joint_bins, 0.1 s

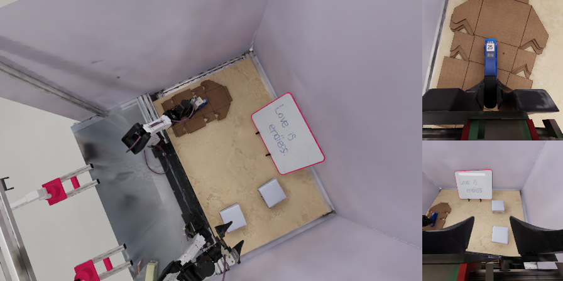R joints 16 47 94 -58 11 6, 196 -277 454, 97 8 -21, 7 -100 -6, 89. L joints 17 73 25 4 3 3, 293 383 39, 69 15 -70, 22 -98 0, 26. Camera 236 43 1490, 4 8 -100, 89 -45 0

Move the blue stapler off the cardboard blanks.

128 128 128 128 128 128 255 128 125 133 121 128 128 33
